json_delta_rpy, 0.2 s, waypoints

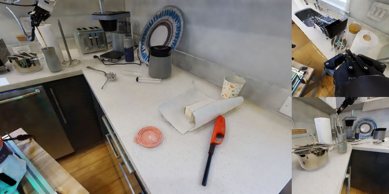R 496 493 303, -24 69 -69, 95 30 -3, 7. Camera 71 -605 410, 68 47 -56, 56 -83 -2

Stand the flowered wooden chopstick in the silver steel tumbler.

{"arm": {"position": {"x": 2.6, "y": -6.0, "z": -32.3}, "rotation": {"roll": 1.5, "pitch": -1.0, "yaw": -0.6}, "grip": 0.00}}
